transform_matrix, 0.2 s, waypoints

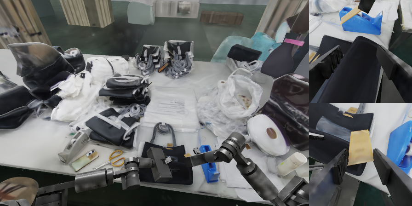R 455 -218 166, 39 17 -90, 28 -96 -6, 38. L 438 -121 132, 23 -77 -60, -96 -29 1, 57. Base. Camera 60 -2 966, 73 0 -68, 0 -100 0
right matrix: 0.876 0.281 0.391 0.455 0.230 -0.958 0.174 -0.218 0.424 -0.063 -0.904 0.166; gripper: 0.038
left matrix: 0.176 -0.958 0.225 0.438 -0.570 -0.285 -0.770 -0.121 0.803 0.007 -0.597 0.132; gripper: 0.057
base: 0.000 0.000 0.000

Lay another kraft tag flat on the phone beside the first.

right matrix: 0.753 0.512 0.414 0.455 0.421 -0.858 0.295 -0.219 0.506 -0.047 -0.861 0.166; gripper: 0.028
left matrix: 0.177 -0.958 0.225 0.438 -0.569 -0.286 -0.771 -0.121 0.803 0.008 -0.596 0.132; gripper: 0.056
